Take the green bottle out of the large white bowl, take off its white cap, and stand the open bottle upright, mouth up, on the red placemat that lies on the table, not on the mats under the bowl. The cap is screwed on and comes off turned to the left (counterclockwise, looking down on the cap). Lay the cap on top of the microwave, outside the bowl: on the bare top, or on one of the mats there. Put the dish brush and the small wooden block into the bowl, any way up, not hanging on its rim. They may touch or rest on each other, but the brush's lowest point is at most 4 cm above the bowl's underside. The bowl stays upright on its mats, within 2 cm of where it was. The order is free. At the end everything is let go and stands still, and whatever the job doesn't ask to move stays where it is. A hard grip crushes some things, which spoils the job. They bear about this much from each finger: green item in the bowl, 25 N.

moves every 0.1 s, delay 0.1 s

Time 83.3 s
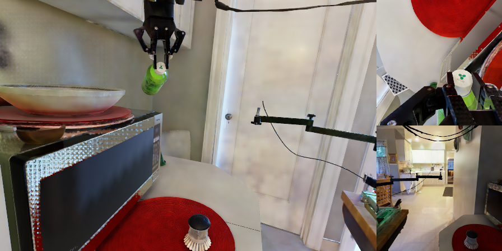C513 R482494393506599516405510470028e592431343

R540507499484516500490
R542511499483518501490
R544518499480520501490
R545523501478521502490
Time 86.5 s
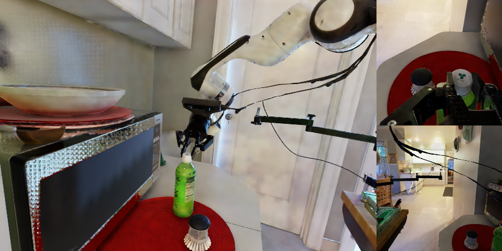C513 R503557394475548416404500528028e591460381

R496504506499504500490
R496504506499504500490
R496504506499504500490
R497504506499504500490
R498504505
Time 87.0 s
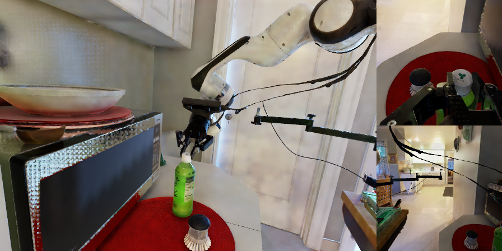C513 R502557394473546415405500530028e591460381

R499504503
R499504502
R499504501
R499504501
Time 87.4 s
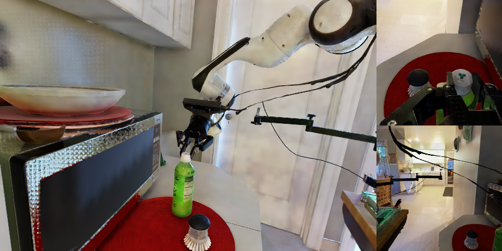C513 R502557395472545415405500531028e592461382

R499501501501500499532
R499499501501500499532
R499499501501500499532
R500496500501500499523
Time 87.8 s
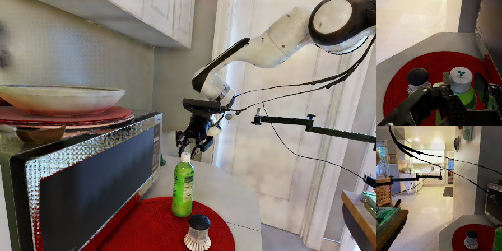C513 R502558395472546416405500532045e591461382

R500494499508500497515
R500492499516500494507
R502491496522499492500
R506488492526498489500
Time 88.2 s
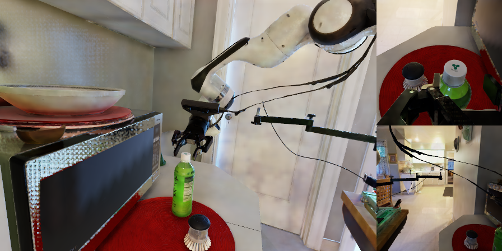C513 R499560397471554421406498533061e591458379

R510486489527498488500
R514486489527499488500
R517488490526499489500
R519490491526500489500
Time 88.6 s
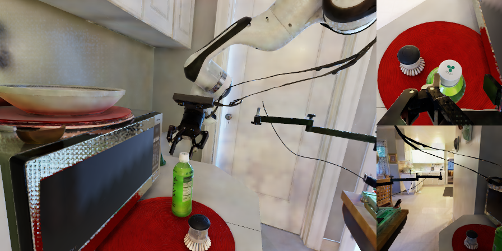C513 R497560397477573436405498532061e589450370

R519491491526500489500
R519492492526500489500
R518492492526500489500
R518492493526500490500
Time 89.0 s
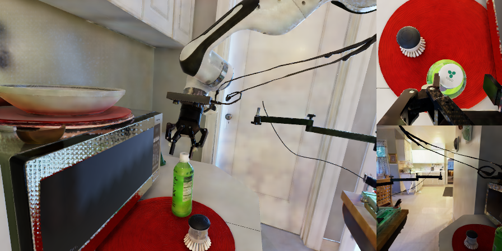C513 R498561396486590460405499532061e589441358

R517492493525500490500
R517492494525500491500
R517492495525500491500
R516492496525500491500
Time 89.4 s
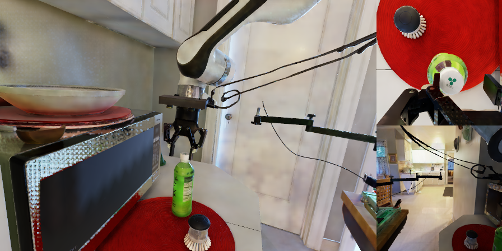C513 R498561396493598481405499532061e588437350

R516491495518500493500
R515490495511500496500
R515490498505500498500
R515489501
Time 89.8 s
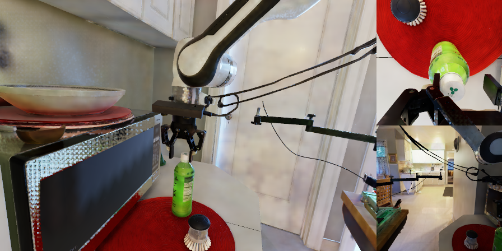C513 R498562395499600499405500532061e587435343

R515489501
R513489499
R511490496
R507492495
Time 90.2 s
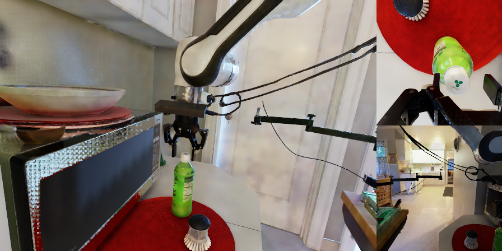C513 R501560396500600500405500532061e588434342

R504496496
R501499498
R500502501
R499503502
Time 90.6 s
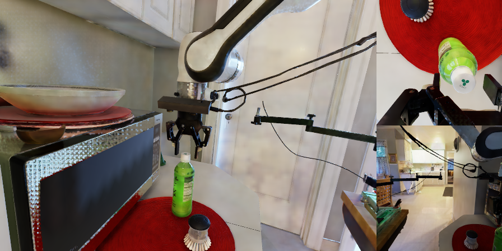C513 R502559394500600500405500531061e590432342

R498503502
R497502502
R497502502
R497502502
R497502502
R497502502
R497502502
R497501502
R498500501
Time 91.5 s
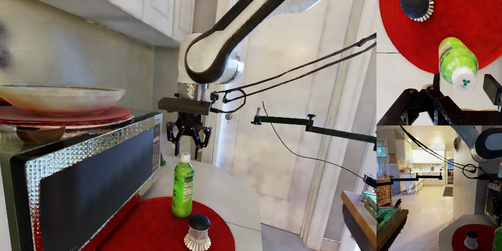C513 R502559395500600500405500532061e590432342

hold
hold
hold
hold
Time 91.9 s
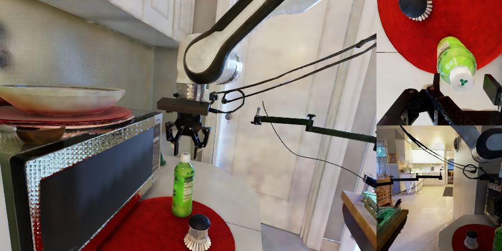C513 R502559395500600501405500531061e590433342

hold
R501500499499500500460
R501500499499500500460
R501500499499500500460
R501500499499500500460
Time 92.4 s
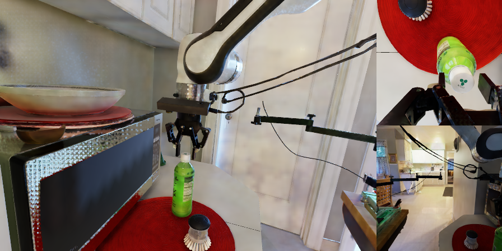C513 R502559395500600501405500531044e590433342

R501500499499500500461
R501500499499500500470
R501500499499500500471
R501500499499500500471
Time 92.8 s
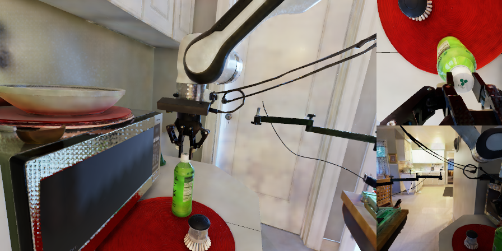C513 R502559395500600500405500532029e590433342

R501500499499500500471
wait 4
R500503499
R500506499
R500509499
R500512499
R500512499500475500490
R500512499500451500490
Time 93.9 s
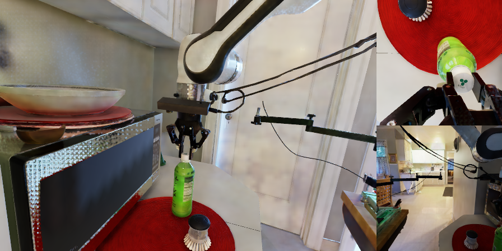C513 R502559395500600500404500528029e590433343

R500511499501433500490
R502512499502424500490
R502511499502420500490
R502511499502418500490
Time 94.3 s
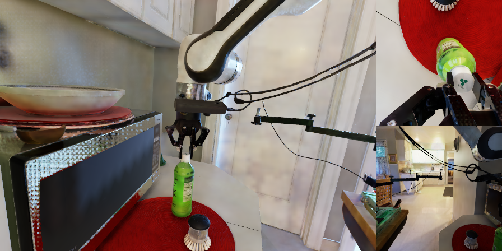C513 R501559395500600498409499459029e591432346

R501511500502418500490
R501511500502418501490
R502504500502441500490
R502497500503465500490
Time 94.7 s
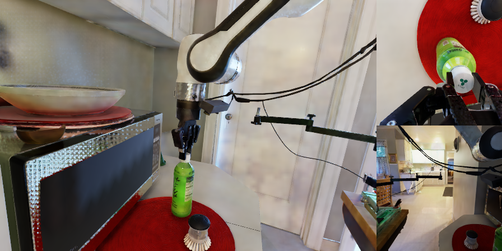C513 R501559395500600498464498407029e593432350

R503490500503483500490
R502482499503491500490
R503471500503494500490
R504461501503496499490
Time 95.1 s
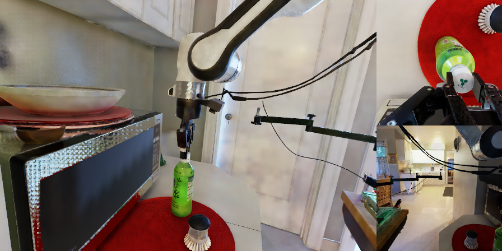C513 R501557394499600498476498403029e595431350

R504467502503497499490
R503477502503497500490
R503489503503497500490
R503497503503498499490
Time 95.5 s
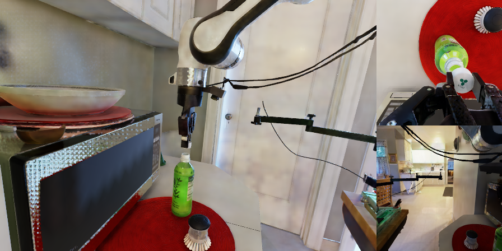C513 R501549394499600498476498403029e597428349

R503499503503498499490
R503499503503498499490
R502499502
hold
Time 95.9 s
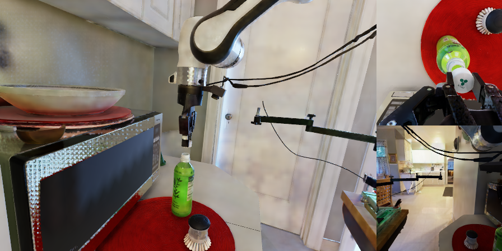C513 R502549395500600499478499402029e598428349

hold
hold
hold
hold
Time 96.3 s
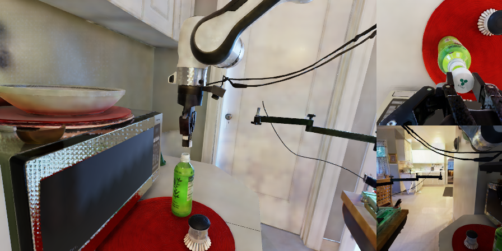C513 R502549395501600500479500402029e598428349

hold
hold
hold
hold
hold
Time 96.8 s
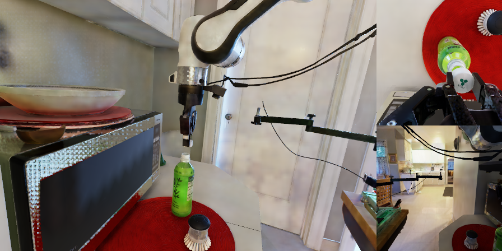C513 R502548395501600500478500402029e598428349

hold
R489482508501497502490
R479463516501495504490
R469447524503491506490
R465438528503488506490
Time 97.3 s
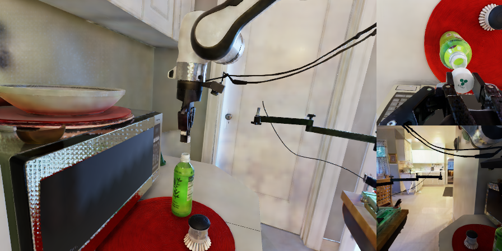C513 R497541398496600503480502402029e599427349

R463439531503485506490
R461443532503484506490
R456452535503484506490
R451460538503483506490
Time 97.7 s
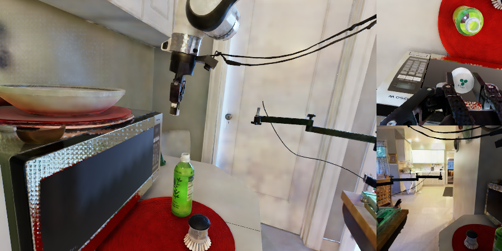C513 R487521407487599507491506401029e599427350

R448477537503484505490
R448492536502486504490
R448503534501487504490
R450514533501487504490
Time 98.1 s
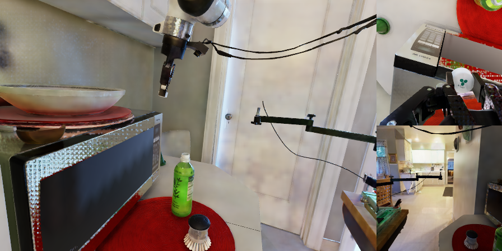C513 R476513418479597511502511401029e595433354

R451521531501487504490
R454525528500487504490
R463521520499490504490
R469524514499491503490
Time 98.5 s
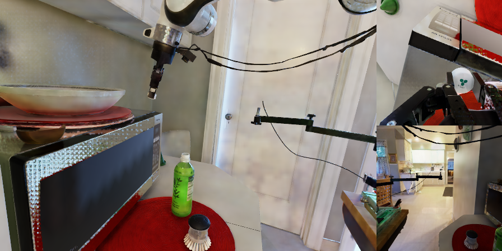C513 R467517426475596512510514402029e588442360

R475524509498493503490
R478523505498493503490
R480522504498494503490
R482519503498494503490
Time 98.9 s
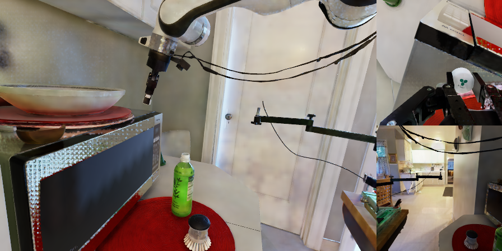C513 R462523429474596511513515402029e584449363

R483517502498495502490
R484515501498495502490
R485515500498495502490
R486515500499495502490
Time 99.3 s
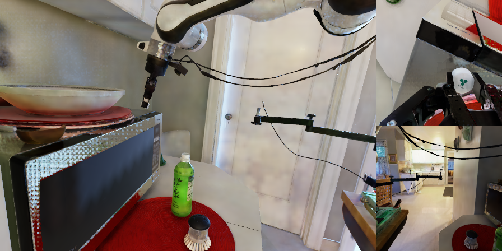C513 R460526431473596511514516402029e583452364

R486515499499495502490
R487513499498495502490
R488510498498495502490
R489508498498496502490
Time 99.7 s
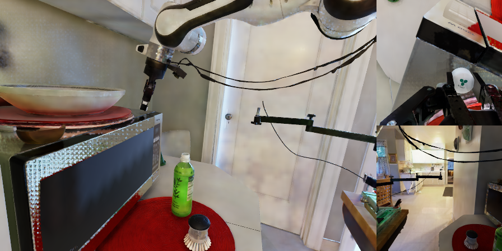C513 R459528431473596511515516402029e582454365

R490507497498496502490
R491507497498496502490
R491507497498496502490
R492506498498497502490
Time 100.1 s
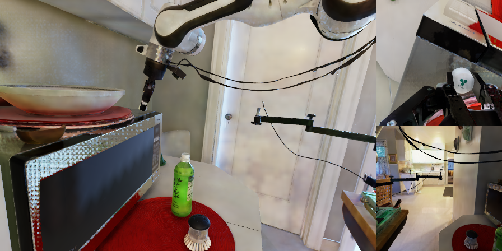C513 R458529431472595510516515402029e581455365

R494505499
R496502500
hold
hold
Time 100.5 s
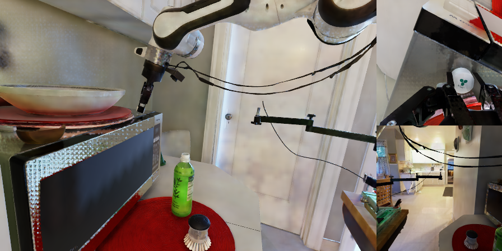C513 R457530431470595508518514403029e581457366

hold
R502499499
R502500499
R502500499
R502500499
R502500499
R502500499
R502500499
R502500499
R502500499
R502500499
R502500499
R502500499
R502499499
R502499499500500499519
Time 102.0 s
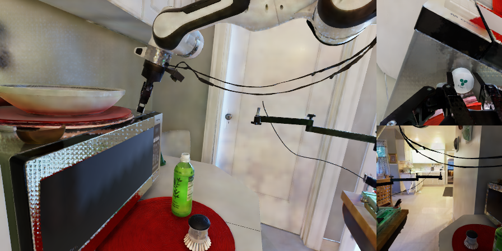C513 R456530431470595508518514403029e581457366

R502499499500500499519
R502498499500500499519
R502497499500500499512
R504474494500498499500
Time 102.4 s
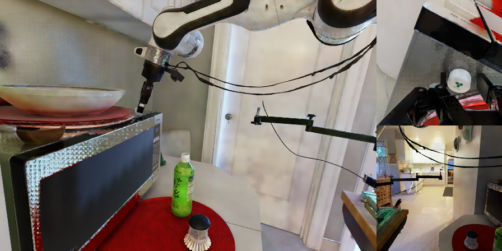C513 R457530431470595508518514403048e581456365

R507452489500497499500
R505443469499492499500
R503443450498488500500
R500458442497487500500
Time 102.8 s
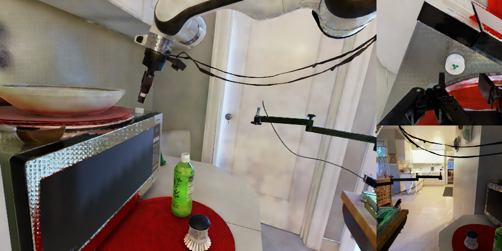C513 R457518427470595507521514403048e583452364

R500473442497488499500
R500484448497489499500
R501492463498492499500
R500493464498492499500
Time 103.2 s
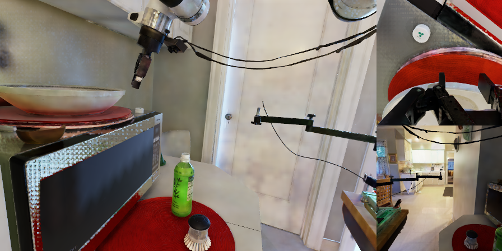C513 R456508410469595501531512406048e586444358

R498492462498491499500
R496490457498490500500
R496490464498492500500
R496492463498492500500
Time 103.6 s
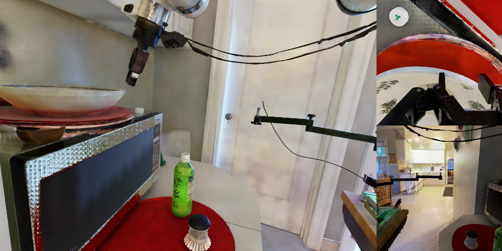C513 R455506398470595497539510408048e587441355

R495493462498491500500
R493494457498490500500
R494495465499492500500
R492497464499492500500
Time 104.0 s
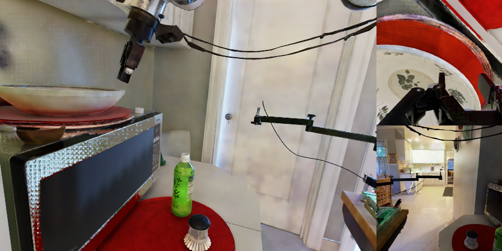C513 R453504385470595493547508412048e587439352

R491499463498492500500
R490500458498491500500
R491500466498492501500
R489502466498492501500
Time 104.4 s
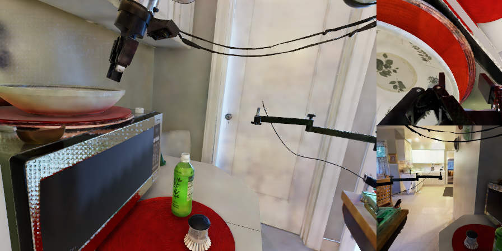C513 R451504374471595489552506415048e586438350

R488504465498492501500
R485506461498491501500
R486506468498492501500
R483510467498492501500
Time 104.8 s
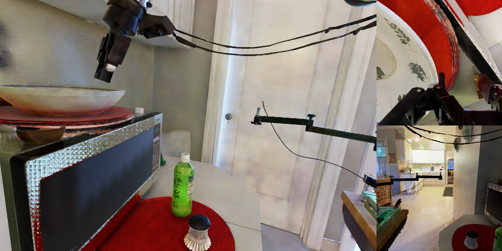C513 R449505361472595485559505420048e585439347

R481512467498492501500
R478514465498491501500
R478512471498492501500
R477510475498493502500
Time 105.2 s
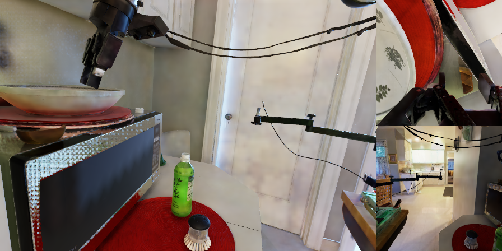C513 R447508351474595482565503424048e583440345

R478509480498494502500
R480508483498495502500
R481507486498495501500
R482506489499496501500
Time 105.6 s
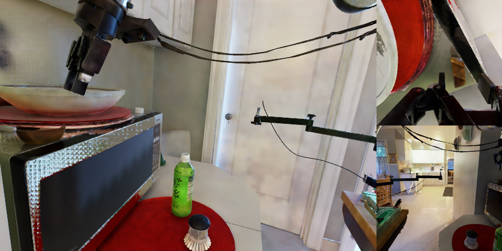C513 R444511342475595479569502428048e580443343

R483504492499497501500
R484504494499497502500
R485504495499497502500
R485504495499497502500
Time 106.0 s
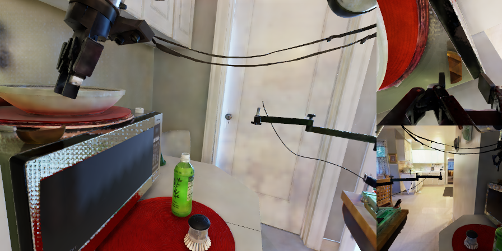C513 R442512339476594478571502430048e578445342

R485504495499497501500
R486503497
R487502500
R488501502
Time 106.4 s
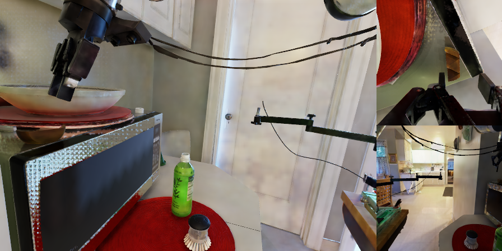C513 R441513337476594477572501431048e577447342

R489501504
R490501504
R490501504
R490500504
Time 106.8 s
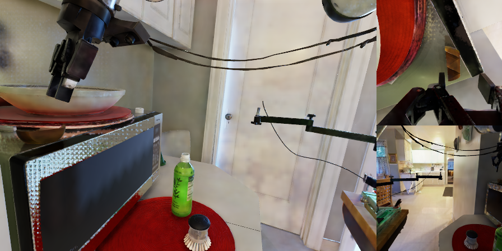C513 R441514337477594476573500431048e576448342

R491497504
R493494503
R496493503
R498494502
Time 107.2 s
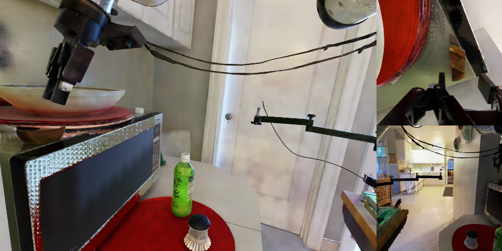C513 R439514337476594475573501431048e575451342

R500497501
hold
R502502500
R502502500
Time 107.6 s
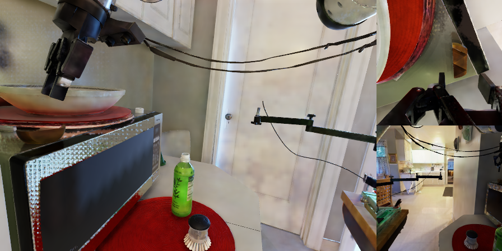C513 R438513337475594476573502432048e575451342

R502501500
hold
hold
hold
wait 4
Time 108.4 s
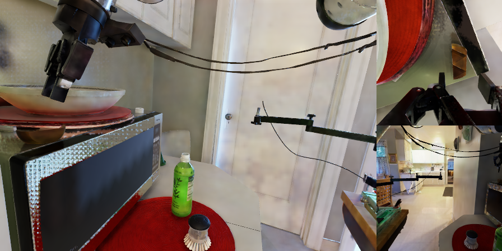C513 R438514337476594476573502432048e575451342

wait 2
R499512497
R498522494500502500500
R496530492
R496524493
